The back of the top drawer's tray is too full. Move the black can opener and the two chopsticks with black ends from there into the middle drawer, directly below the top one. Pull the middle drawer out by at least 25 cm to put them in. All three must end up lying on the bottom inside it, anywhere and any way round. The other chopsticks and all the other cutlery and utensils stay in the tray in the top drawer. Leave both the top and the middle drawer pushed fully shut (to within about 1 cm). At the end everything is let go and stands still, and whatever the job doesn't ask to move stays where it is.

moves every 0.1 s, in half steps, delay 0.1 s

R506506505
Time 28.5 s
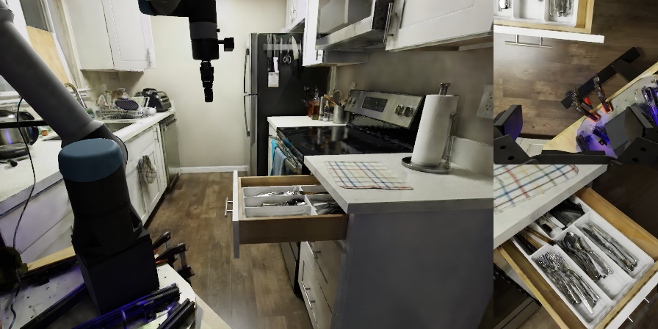C520 R473516434502600500514500401085

R523522516
R545546535
R565576551500502502500
R578604566500504502500
R581632576500506502500
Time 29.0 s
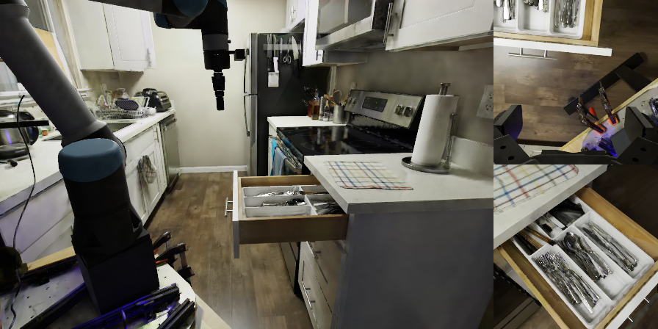C520 R484527442502600500513500401085

R574654582
R562672583500504504500
R548684579500504504500
R531692573500506504500
R512690561498506502500
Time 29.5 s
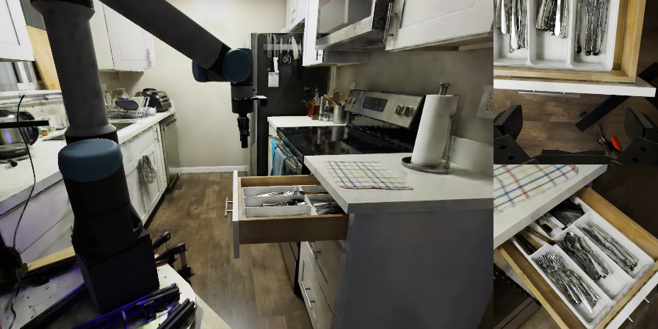C520 R498560459502600501509500400085

R497678550
R484660539498504504500
R479636526
R478604516
R483568506
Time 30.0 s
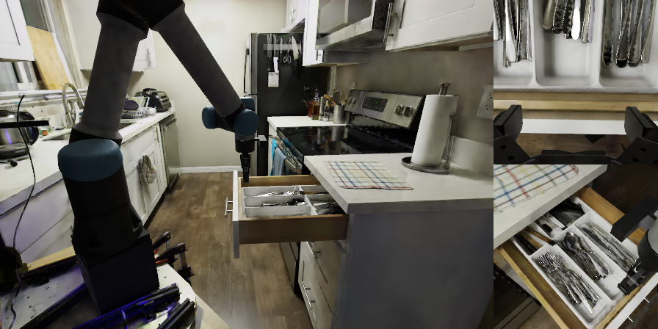C520 R498598470501600500506500400085

R488532501
R490512497
R492506497
R494504497
R494504497
R494504497
R496502498
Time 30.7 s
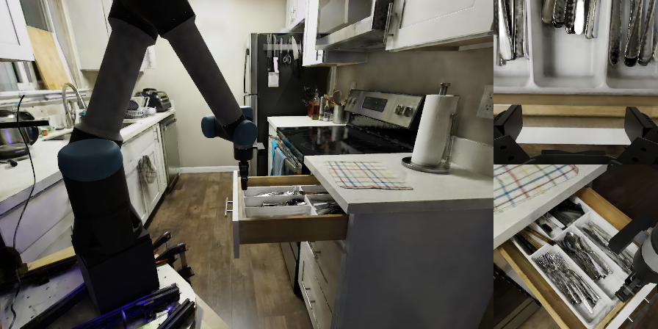C520 R496602471500600500506500400085

hold
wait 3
R498510504
R495518510
R495522512
R497516510
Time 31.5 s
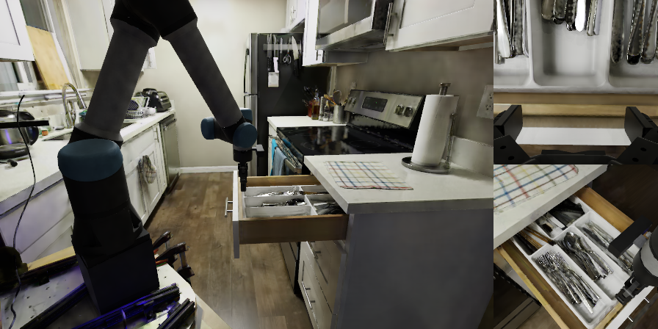C520 R495604471500600499506499400085

R499514506
R500514504
R500520504
R500526502
R500524502
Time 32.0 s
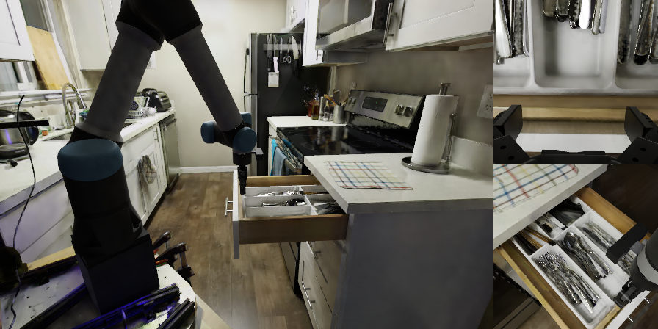C520 R495608472500600499506499400085

R498518500
R494510501
R490508501
R488504501
R488502499
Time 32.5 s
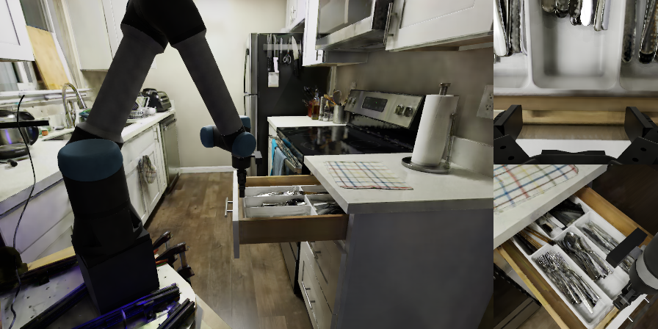C520 R494611472500600499506499400085

R488500499
R490500501
R486498501
R482496500
R474496499
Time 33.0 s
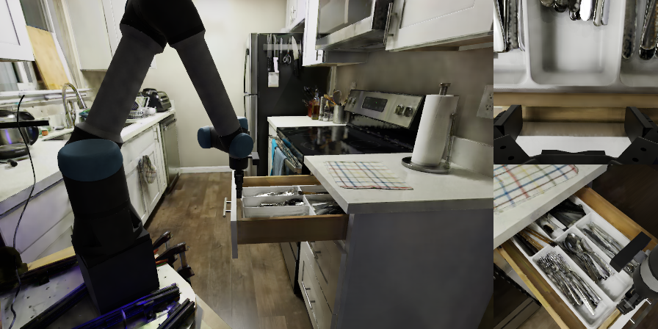C520 R491611472500600499506499400085

R470496501
R468496501
R468496501
R472496499
R472496501
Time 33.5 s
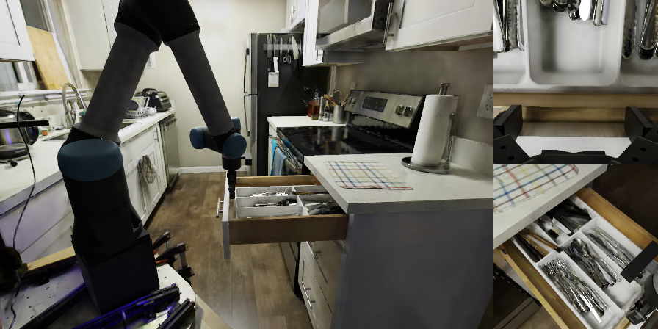C520 R483612471499600499506499400085

R472494501
R470494501
R470494501
R472496501
R472496501
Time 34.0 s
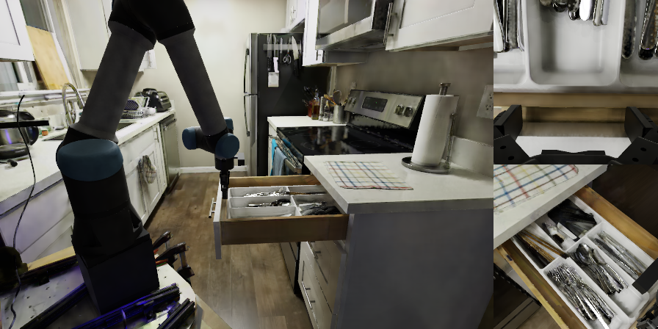C520 R477612471499600499506499400085

R472494501
R470494501
R472494501
R474496499
R484496502
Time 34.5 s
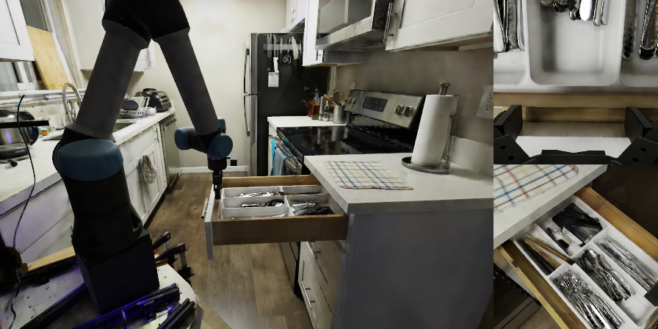C520 R470611470499600499506499400085

R494486501
R504476502
R506470503
R506472505
R506472505
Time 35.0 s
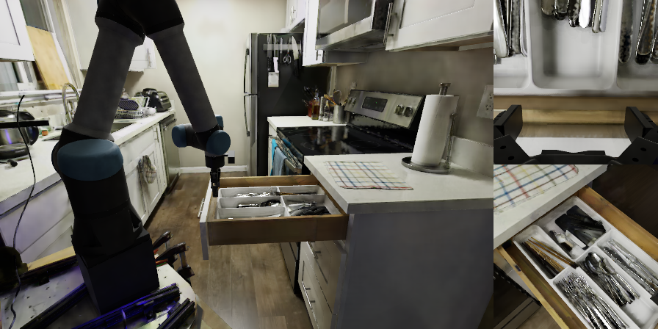C520 R468608470499600499506499400085

R508470503
R508472503502498498460
R508472503502498498460
R508474505502500498460
R506474503500500500465
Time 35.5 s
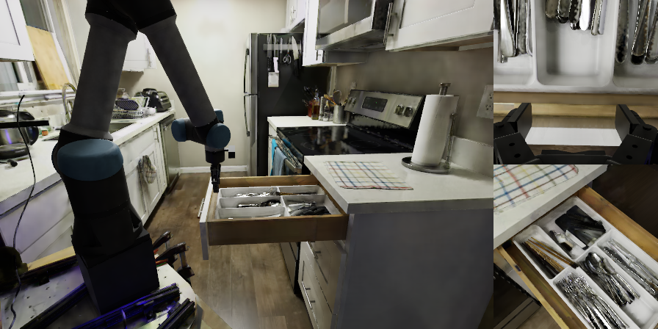C520 R469603470500600499507499400062

R506482505500500500480
R506488503502500498490
R506494503
R504494502
R504496502
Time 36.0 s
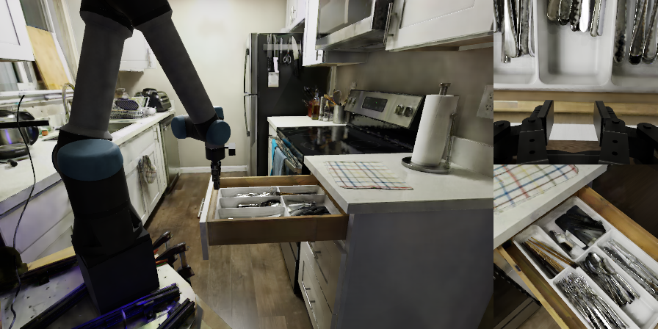C520 R469601470500600500507500400034

R504496502
R502496502
hold
hold
hold
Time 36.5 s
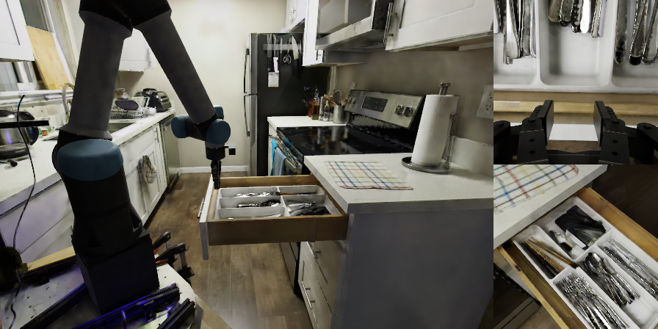C520 R470601471500600500507500400034

hold
R515500508
R552502525500496500500
R604504546498492500500
R653510561498486502500
R685514562498484502500
R701520556500484502500
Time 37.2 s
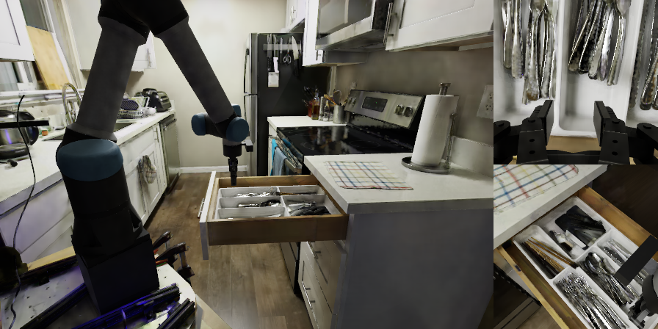C520 R490601480501600500512500401034

R699522544500484500500
R680524528500486500500
R643522514498488502500
R590520505498492502500
R538516500
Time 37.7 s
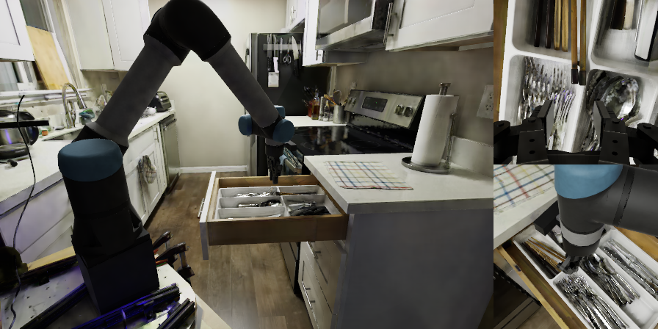C520 R530604488501600500523500403034

R506512497
R498510496
R498510496
R498510496
R498506496
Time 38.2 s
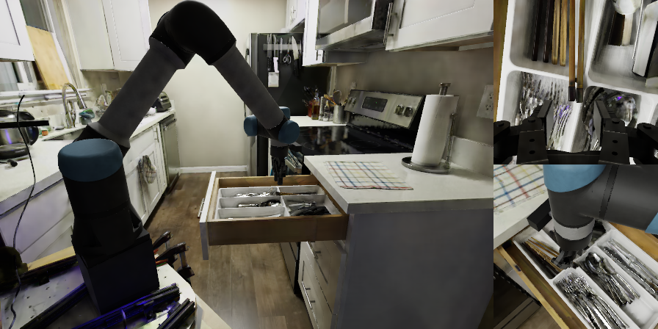C520 R533605488500600500525500403034

R498504498
hold
hold
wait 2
R500512500
R500524500
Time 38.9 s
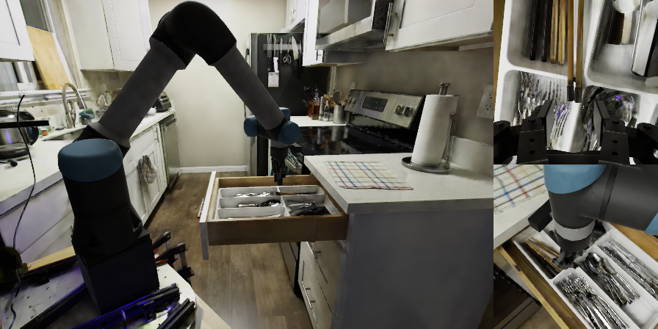C520 R533605488500600500525500403034

R500532500
R500530500
R500530498
R500532498
R500534498
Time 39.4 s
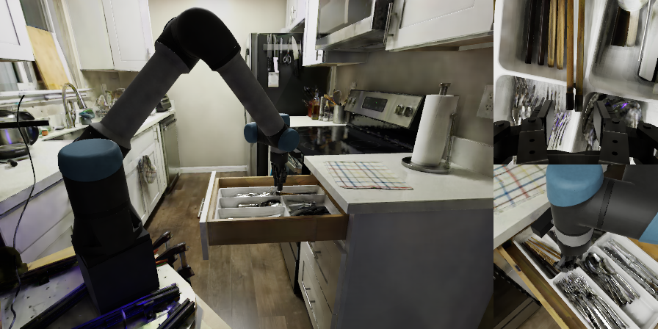C520 R533612488500600500525500403034

R500530500
R500524500
R500516500
R500508500
hold
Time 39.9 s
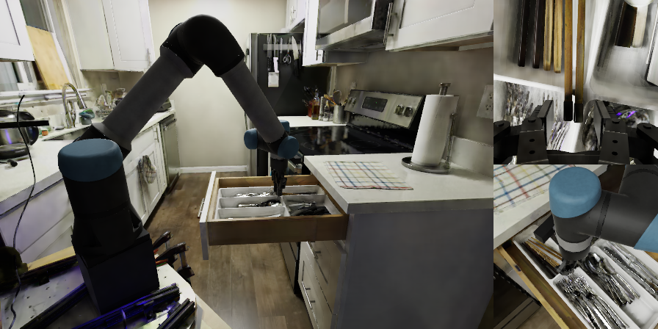C520 R533617488500600500525500403034

hold
hold
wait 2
R500500500500500500465
R500500500500500500465
R500500500500500500466
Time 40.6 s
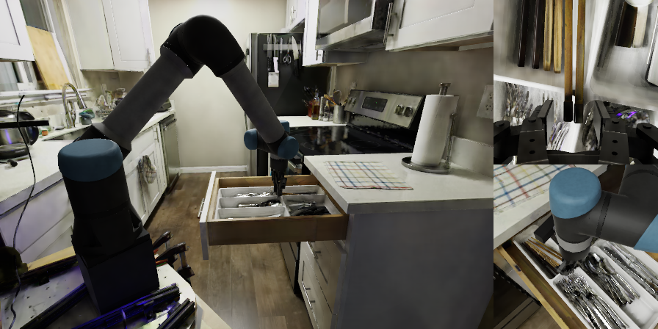C520 R533618488500600500525500403027

R500500500500500500480
R500500500500500500488
R500500500500500500488
R500500500500500500488
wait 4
R500494500
R500486500
R498482500
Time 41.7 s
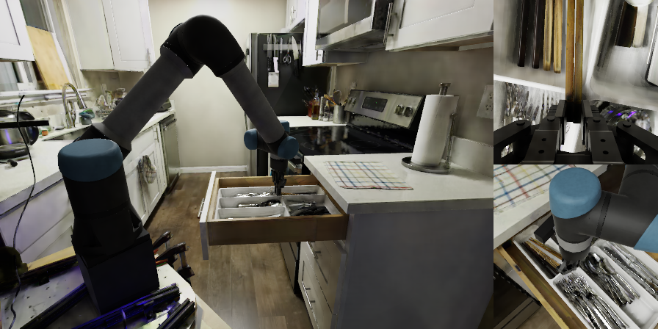C520 R533617488500600500525500403012

R498478502
R494480501500500498490
R492480501502500496490
R484480500503500492490
R480478500503500492490
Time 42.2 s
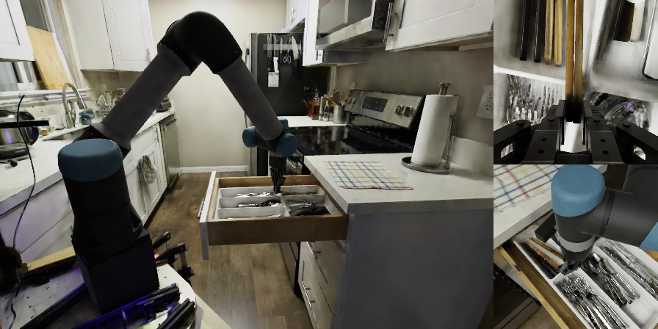C520 R531615487501600500525500403012

R474478501503500490490
R476478502503500490490
R476478502503500490490
R476478502503500492490
R476478502503500492490
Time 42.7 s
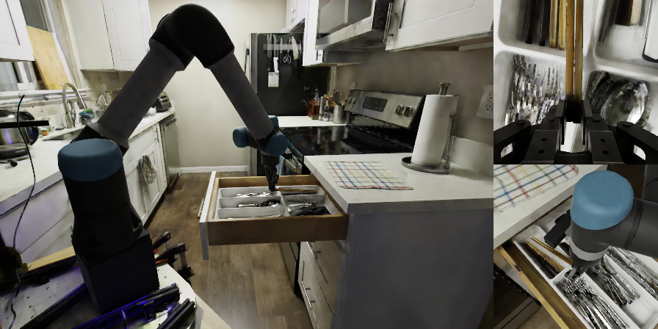C520 R526612487507600501524500403012

R476478502503500490490
R476478502503500490490
R476478502503500490490
R480474502503500492490
R484472502503500492490
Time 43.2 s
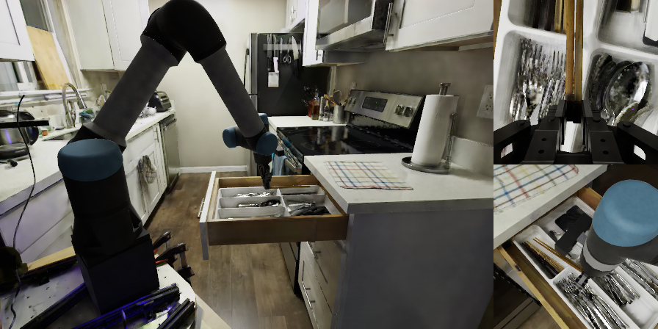C520 R520609487513599503524499403012

R488470503503500492490
R490468501503500492490
R494466501503500494490
R496464502
R500462504503500494490
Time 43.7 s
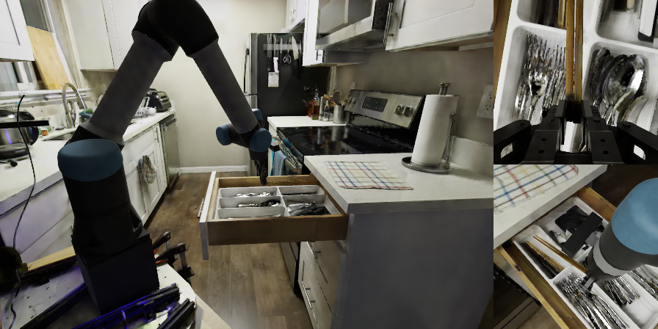C520 R517604486518598504524500403012

R500458502
R500460502
R500462502500500496490
R500462502
R502462502503500494490
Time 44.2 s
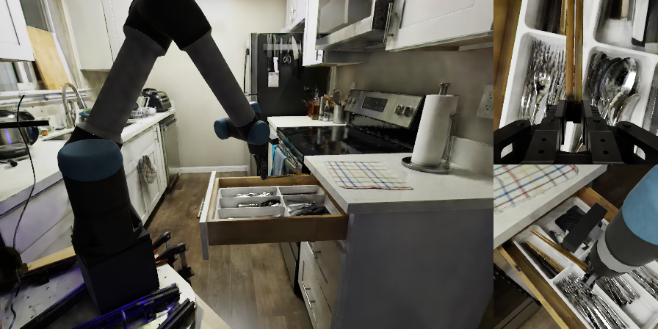C520 R517598487520598505524499403012

R502460502
R502460502503500494490
R500462502
R500462502
R500460502502500496490
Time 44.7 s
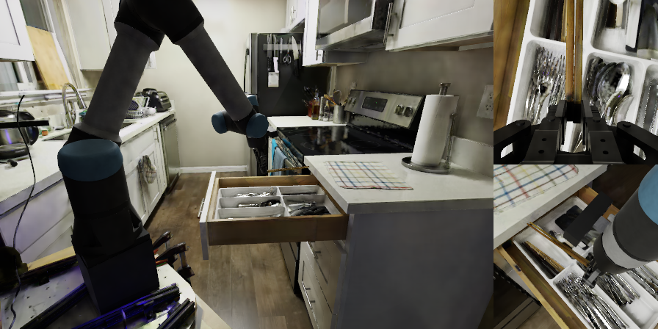C520 R517591486523597505524500403012

R502460504
R502472504
R502484502
R500490502
R500490502
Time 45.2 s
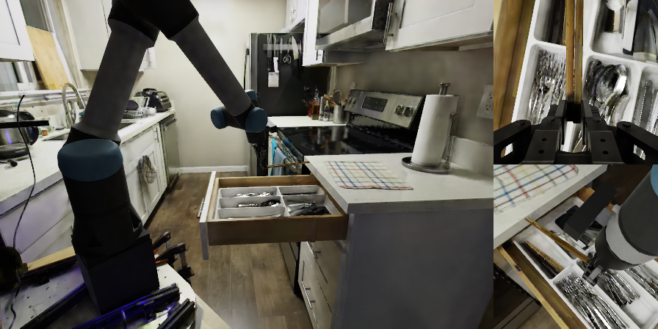C520 R517586487524597506524500403012

R500492502
R502492502
R500494502
R500496500
hold
hold
